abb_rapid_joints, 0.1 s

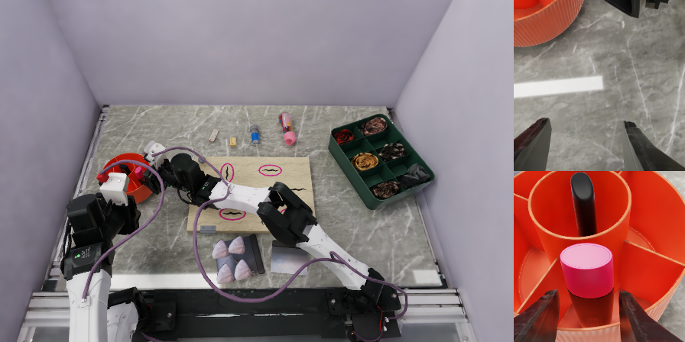R joints 55 151 118 24 -9 -1, 391 300 111, 43 90 -13, 90 -43 -1, 37. L joints 11 39 34 -30 18 12, 242 311 172, 83 -14 -54, -16 -99 0, 42. Camera -152 30 972, 53 -7 -85, -8 -100 3
T_ROB_R: MoveAbsJ [54.8,150.7,118.4,24.1,-9.4,-1.3], vmax, fine, tool0;
T_ROB_R: g_MoveTo 36.8;
T_ROB_L: MoveAbsJ [11.1,39.3,34.4,-30.1,17.6,11.6], vmax, fine, tool0;
T_ROB_L: g_MoveTo 42.3;

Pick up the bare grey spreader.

T_ROB_R: MoveAbsJ [52.9,130.8,99.8,15.9,-13.9,-5.3], vmax, fine, tool0;
T_ROB_R: g_MoveTo 36.1;
T_ROB_L: g_MoveTo 43.6;
